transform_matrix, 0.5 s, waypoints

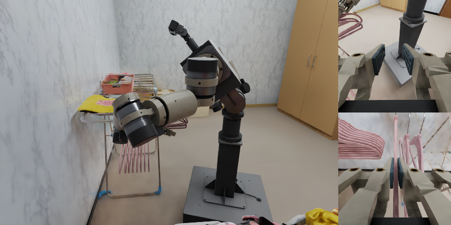R 419 -133 29, 86 32 -40, 35 -94 -1, 6. L 328 244 79, -47 -72 -52, -83 55 0, 29. Base. Head 14 65. Camera 110 1164 534, 22 -91 -34, -97 -24 0
right matrix: 0.376 0.350 0.858 0.419 0.133 -0.937 0.324 -0.133 0.917 -0.008 -0.399 0.029; gripper: 0.006
left matrix: -0.286 -0.835 -0.470 0.328 -0.430 0.551 -0.716 0.244 0.856 -0.003 -0.516 0.079; gripper: 0.029
base: 0.000 0.000 0.000
head: 0.245 1.137

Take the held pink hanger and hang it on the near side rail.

right matrix: 0.332 0.356 0.874 0.411 0.122 -0.935 0.335 -0.135 0.935 -0.005 -0.354 0.001; gripper: 0.000
left matrix: -0.288 -0.834 -0.470 0.328 -0.429 0.552 -0.716 0.243 0.856 -0.005 -0.516 0.079; gripper: 0.030
